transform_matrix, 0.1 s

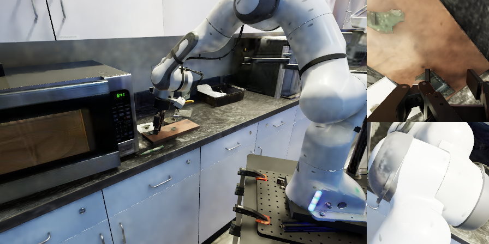R 620 -230 38, 17 19 -97, -18 97 15, 52. Camera 232 610 496, 26 -87 -41, -96 -28 -1
matrix: -0.968 -0.183 0.174 0.620 -0.150 0.971 0.187 -0.230 -0.203 0.155 -0.967 0.038; gripper: 0.052

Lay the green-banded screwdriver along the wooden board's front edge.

matrix: -0.922 -0.359 0.145 0.608 -0.334 0.927 0.170 -0.203 -0.195 0.108 -0.975 0.071; gripper: 0.051
